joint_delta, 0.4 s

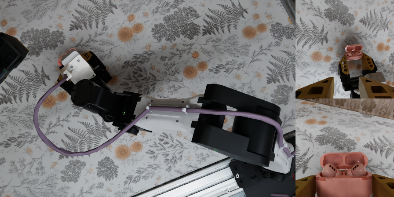R joints 50 124 70 28 30 9, 409 83 74, 87 30 -39, 36 -93 8, 60. L joints -19 106 113 -74 5 -39, 400 170 239, 36 -20 -91, 31 -89 32, 27. Camera 133 -6 762, 18 -8 -98, -36 -93 1

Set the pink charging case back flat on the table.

R458489560207388607495 L500497498498500499499
